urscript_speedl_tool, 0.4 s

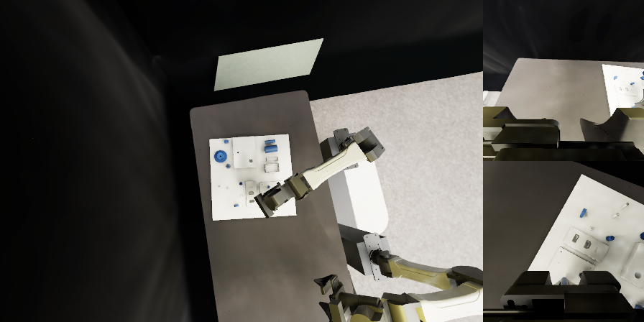R 136 993 7, -32 92 -22, -53 1 85, 13. L 258 835 -322, -73 67 -13, -19 -2 98, 73. Camera 1058, -1 99 16, 100 1 0

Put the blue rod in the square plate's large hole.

speedl(in_tool([-0.024, 0.000, 0.009, 0.01, -0.09, 0.00]), a=5) # right
rq_move(255) # right
speedl(in_tool([0.000, 0.000, 0.000, 0.00, 0.00, 0.00]), a=5) # left
rq_move(4) # left
